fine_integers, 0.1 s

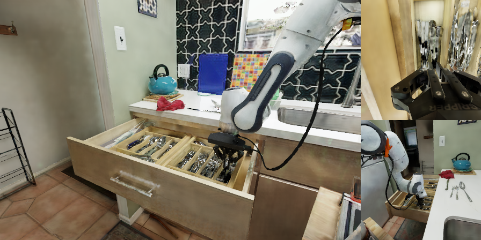R 462 -83 -160, -1 0 -100, 97 25 -1, 14. Camera 137 522 298, 67 -66 -34, -70 -71 0
46173,-8271,-15965,-19215,-24781,83,1433

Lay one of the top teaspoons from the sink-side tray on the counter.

46215,-8359,-16379,-19250,-24773,25,1330
